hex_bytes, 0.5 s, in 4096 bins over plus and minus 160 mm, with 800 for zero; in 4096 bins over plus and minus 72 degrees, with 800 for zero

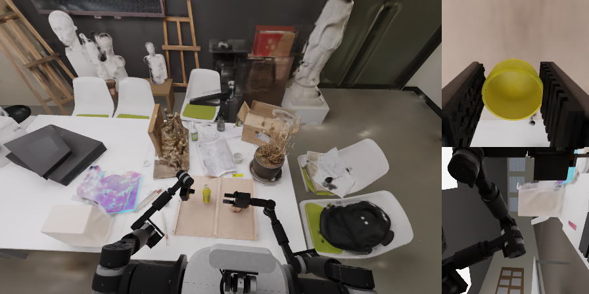R 59 1158 533, -99 -7 9, -7 100 1, 80. L -197 1322 628, 6 100 0, -8 0 -100, 30. Camera 1410, 2 78 63, 100 -3 0

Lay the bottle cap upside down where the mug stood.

8008008008008008000007BF7D8ACC7F57BC802C15
